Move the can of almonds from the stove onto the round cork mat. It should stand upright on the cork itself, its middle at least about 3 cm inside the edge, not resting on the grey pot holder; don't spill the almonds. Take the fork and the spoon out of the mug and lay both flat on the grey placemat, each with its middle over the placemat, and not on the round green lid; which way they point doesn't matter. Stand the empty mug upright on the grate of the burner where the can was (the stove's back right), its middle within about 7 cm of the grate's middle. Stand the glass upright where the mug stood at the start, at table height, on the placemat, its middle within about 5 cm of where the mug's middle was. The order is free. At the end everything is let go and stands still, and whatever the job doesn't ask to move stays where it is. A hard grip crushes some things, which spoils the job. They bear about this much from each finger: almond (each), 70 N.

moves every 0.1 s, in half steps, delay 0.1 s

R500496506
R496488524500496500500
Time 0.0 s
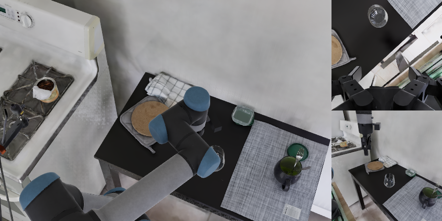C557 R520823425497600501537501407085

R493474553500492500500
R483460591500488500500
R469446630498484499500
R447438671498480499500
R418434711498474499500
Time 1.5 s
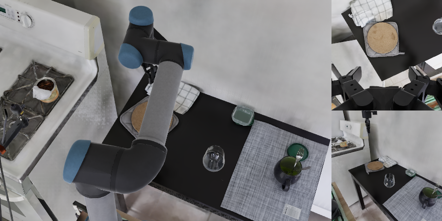C557 R472808496499600500563500422085

R307524588500484500500
R242538593501480498500
R297532564500484500500
R235548562499480497500
R296540542498484499500
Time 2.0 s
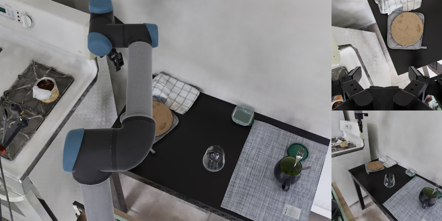C557 R439812509499600500570501429085

R241554532498482499500
R301544518498486499500
R261556505500484500500
R239564490501484498500
R289554487501486498500
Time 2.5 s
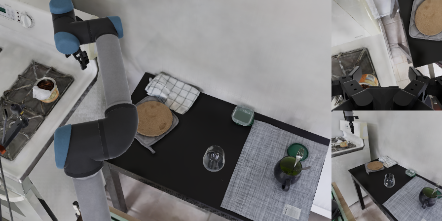C557 R405819514499600500576501435085

R287556475499486497500
R313552471498488499500
R349544473498490499500
R395532477498494499500
R435522484
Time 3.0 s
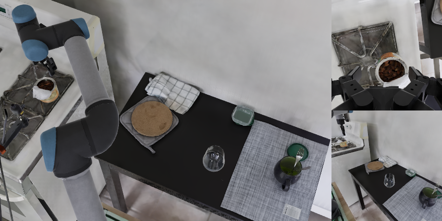C557 R376826510500600500580500440085

R465514490
R483510495
R493508497
R496506498
R501504498
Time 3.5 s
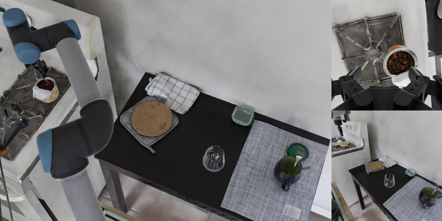C557 R371827509500600500580500441085

hold
hold
hold
hold
R501512498500500500460
R499520497500500500460
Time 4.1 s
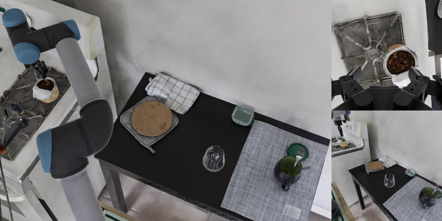C557 R371828509500600499580499441085

R495528496502500501460
R493530495
R493528495502500501460
R493524495502500501471
R493516497502500501484
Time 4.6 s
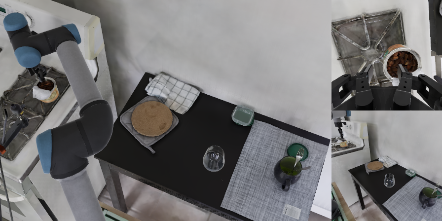C557 R371833508500600499580499440045

R494514498502500501485
R496512498502500501494
R496514498
R498512499
R498512499
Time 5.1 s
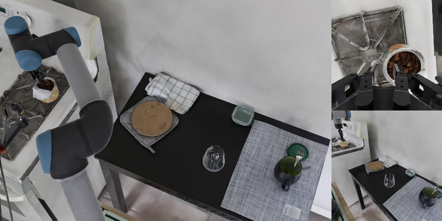C557 R371836508500600499580499440030

R498510499
R498508499
R498506499
R498504499
R498504499
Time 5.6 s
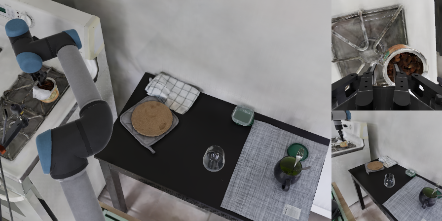C557 R371839508500600499580499440030

R498502499
R498502499
R498500499
R498500499
R497500501
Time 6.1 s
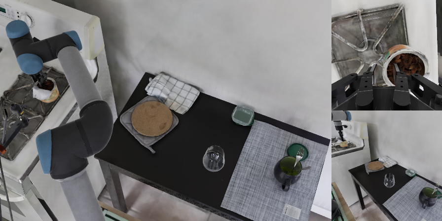C557 R371841508500600499580499440030

R497500501
R497500501
R498502499
R498502499
R498504499
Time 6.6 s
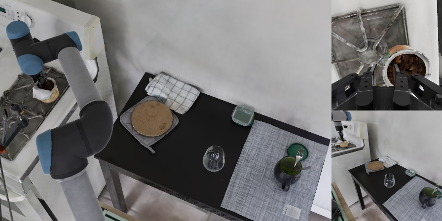C557 R371841508500600499580499440030

hold
hold
hold
R498496499
R498496499
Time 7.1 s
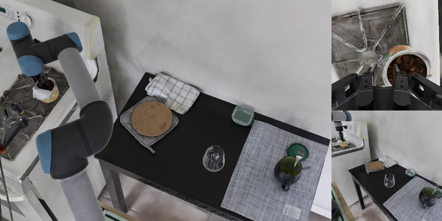C557 R371842508500600499580499440030

R498496499
R498496499
hold
hold
hold
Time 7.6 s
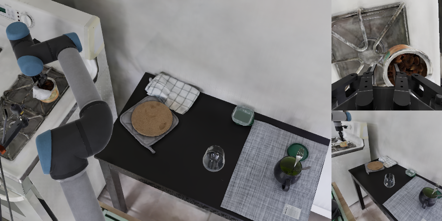C557 R370842508500600500580500440030

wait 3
R502500501500500500470
R502500501500500500470
R502498501500500500470
hold
R500498500500500500482
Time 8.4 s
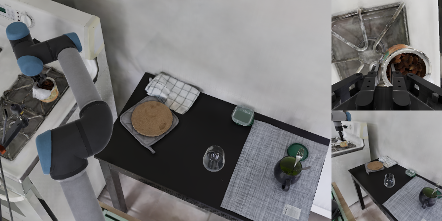C557 R370842508500600500580500440011

R500498500500500500490
R504474495500500500490
R508448491500500500490
R523418466
R539396445
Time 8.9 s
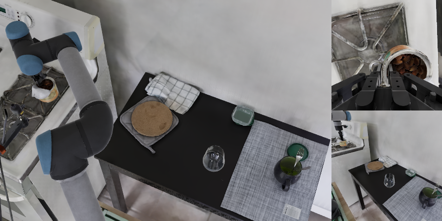C557 R371838507500600500580500441011

R552380424
R560374410
R565374402
R569374399
R566380400
